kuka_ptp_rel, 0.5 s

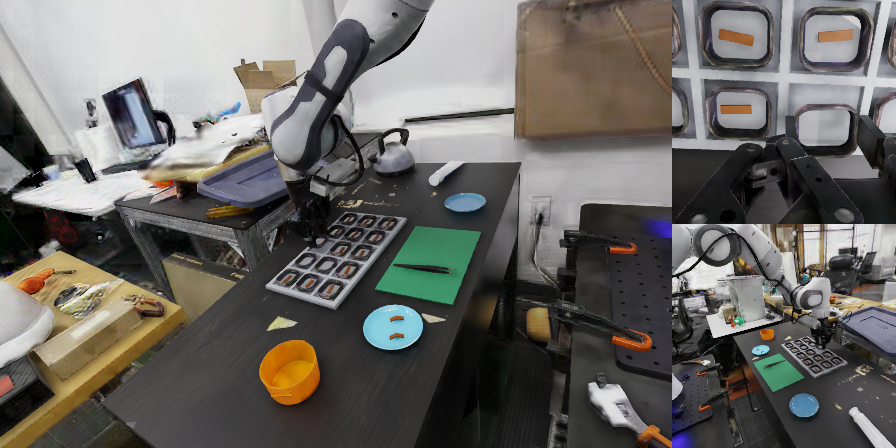R joints -7 52 5 -84 -6 137 -1, 714 -28 32, 0 0 -100, -1 100 0, 48. Camera 225 530 450, 54 -70 -47, -84 -50 -22

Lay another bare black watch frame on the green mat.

PTP_REL {A1 -11.97, A2 -16.15, A3 7.45, A4 -29.70, A5 -6.53, A6 12.12, A7 -32.50}
GRIP(8.4)
